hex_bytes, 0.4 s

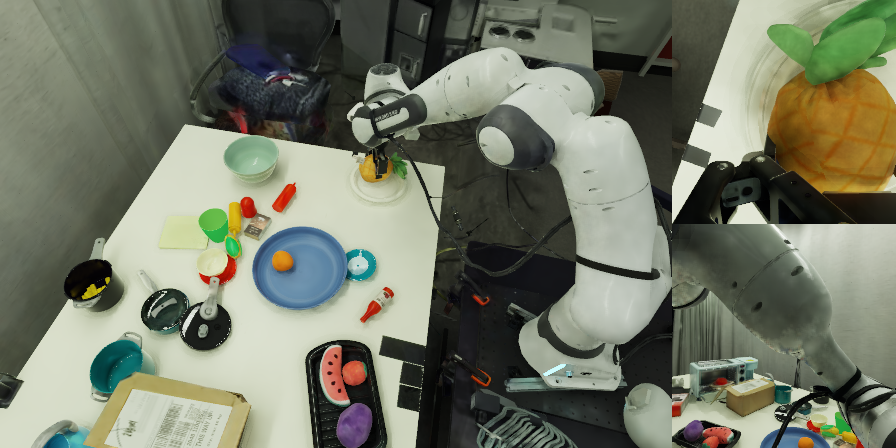R 121 930 884, 2 100 -1, 21 -1 -98, 76. Camera 975, 0 81 58, 100 0 0

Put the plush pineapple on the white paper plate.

80680280180580A7FA000
